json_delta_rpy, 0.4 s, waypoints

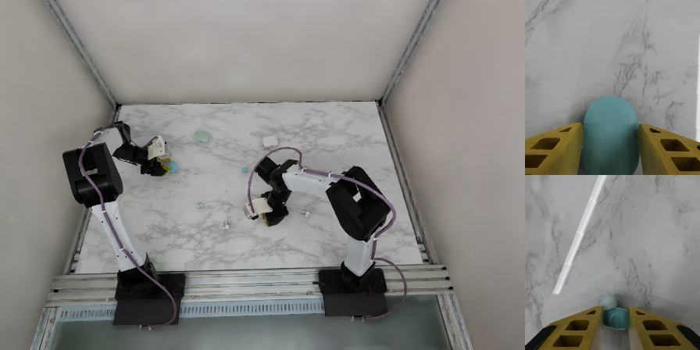R 200 -50 25, -25 29 -92, 91 41 -11, 19. L 418 304 33, 11 -66 -74, -99 -17 0, 39. Camera -147 -17 938, 50 -2 -87, -3 -100 1

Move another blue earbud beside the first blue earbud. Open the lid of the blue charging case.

{"right": {"position": {"x": 64.2, "y": 42.4, "z": 2.2}, "rotation": {"roll": -1.0, "pitch": -7.4, "yaw": -23.8}, "grip": 0.14}, "left": {"position": {"x": 0.2, "y": 0.0, "z": 0.1}, "grip": 0.36}}
